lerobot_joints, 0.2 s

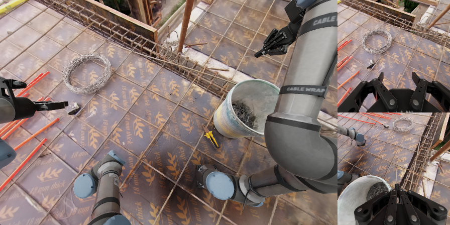R joints -105 -115 -42 -122 117 -101, 581 -508 460, -3 48 -88, 99 -9 -8, 3. L joints -46 -53 -111 -85 70 42, 376 397 426, 48 -1 -88, -3 -100 0, 87. Camera 178 -109 886, 30 2 -95, -1 -100 -3
{"right_j1.pos": -104.6, "right_j2.pos": -115.5, "right_j3.pos": -42.1, "right_j4.pos": -122.0, "right_j5.pos": 117.0, "right_j6.pos": -100.6, "right_grip.pos": 3, "left_j1.pos": -45.5, "left_j2.pos": -53.2, "left_j3.pos": -111.0, "left_j4.pos": -85.2, "left_j5.pos": 69.8, "left_j6.pos": 42.5, "left_grip.pos": 99}

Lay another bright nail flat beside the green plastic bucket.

{"right_j1.pos": -99.8, "right_j2.pos": -119.3, "right_j3.pos": -52.0, "right_j4.pos": -115.1, "right_j5.pos": 112.7, "right_j6.pos": -112.1, "right_grip.pos": 0, "left_j1.pos": -45.5, "left_j2.pos": -53.2, "left_j3.pos": -111.0, "left_j4.pos": -85.2, "left_j5.pos": 69.8, "left_j6.pos": 42.5, "left_grip.pos": 100}
